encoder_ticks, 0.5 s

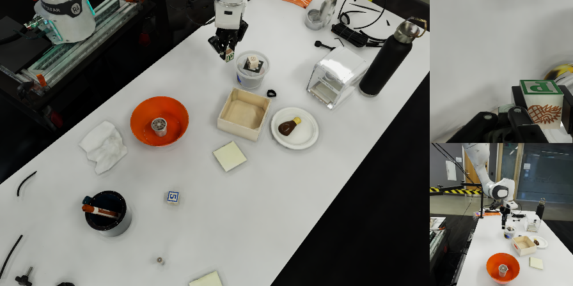R joints 9 20 9 -129 -9 148 43, 513 172 131, 0 -2 -100, 30 95 -2, 30. Camera 886 -445 903, -26 38 -89, 82 57 1
2147,2273,2155,582,1943,3737,2540,30

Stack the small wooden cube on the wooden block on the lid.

2203,2379,2132,788,1977,3640,2754,0
